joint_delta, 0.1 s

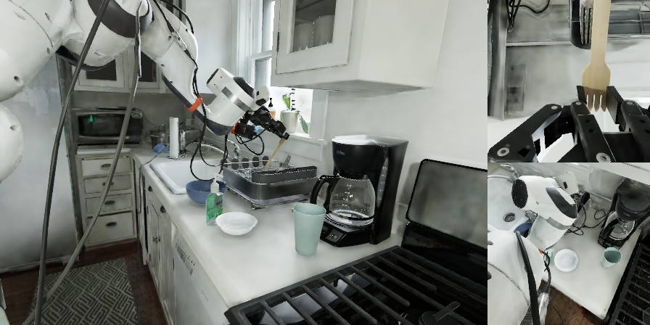R joints 18 44 -31 -80 -39 165 73, 886 -93 293, 69 -45 -56, 55 83 2, 27. Camera -69 -463 408, 85 48 -22, 50 -87 4

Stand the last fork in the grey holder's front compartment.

R499504502497501502501473
